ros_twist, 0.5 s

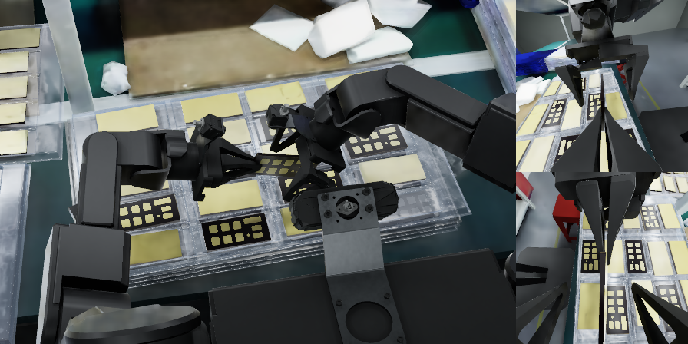R 470 -19 120, -2 64 -77, 100 3 0, 95. L 476 28 135, 1 -96 -28, -99 3 -13, 4. Camera -355 150 1170, 62 -10 -78, -16 -99 0

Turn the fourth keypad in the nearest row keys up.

right_twist: {linear: {x: 0.002, y: -0.003, z: -0.009}, angular: {x: 0.00, y: 0.00, z: 0.00}}
right_gripper: {position: 0.096}
left_twist: {linear: {x: 0.000, y: 0.000, z: -0.004}, angular: {x: 0.00, y: 1.90, z: 0.53}}
left_gripper: {position: 0.000}
